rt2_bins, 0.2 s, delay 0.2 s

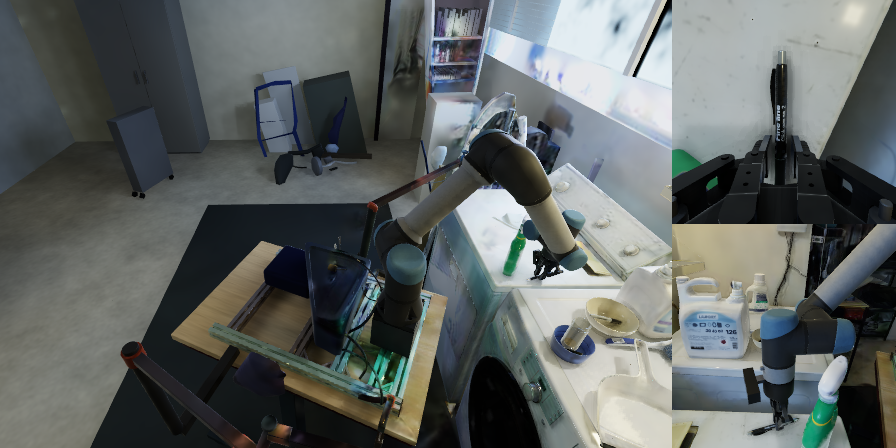R 449 467 23, -5 5 -100, 71 -70 -7, 18. Camera 138 -794 1009, -34 73 -59, 91 42 0

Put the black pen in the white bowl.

0 133 122 147 128 128 129 254
